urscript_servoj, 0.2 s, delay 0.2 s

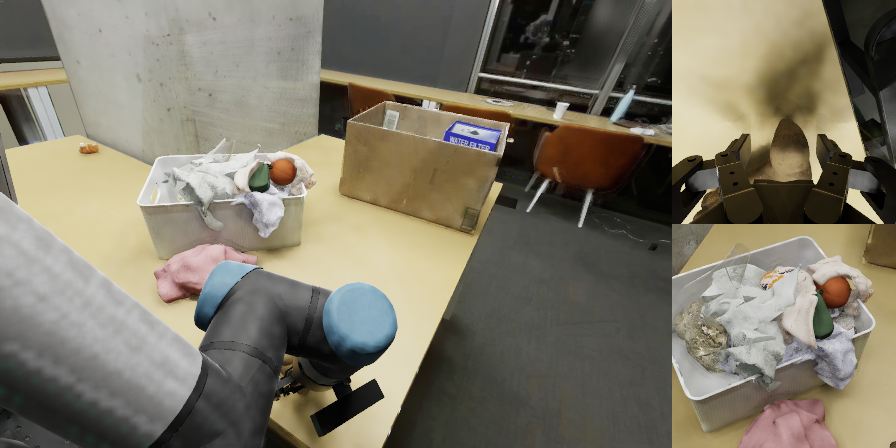R joints -243 -77 130 -128 -71 51, 359 -232 32, 18 36 -91, -90 44 0, 59. Camera 94 -417 549, 73 41 -54, 53 -85 7
servoj([-4.2399, -1.3401, 2.2640, -2.2310, -1.2418, 0.8836])
rq_move(78)

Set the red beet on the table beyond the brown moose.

servoj([-4.2435, -1.3827, 2.2462, -2.1702, -1.2395, 0.8789])
